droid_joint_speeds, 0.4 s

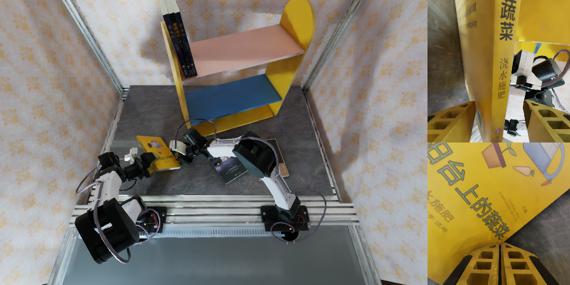R joints 53 130 81 4 -28 -24, 271 183 12, 0 78 -63, 100 -2 -3, 0. L joints 34 58 21 -36 67 -21, 208 248 109, 57 -73 -37, 28 -26 93, 50. Camera -112 1 854, 48 0 -87, -1 -100 0

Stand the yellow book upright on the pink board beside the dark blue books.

[-0.01, 0.00, 0.00, -0.01, 0.02, 0.00, 1.00, -0.26, -0.01, 0.12, -0.01, -0.42, -0.23, 0.55]
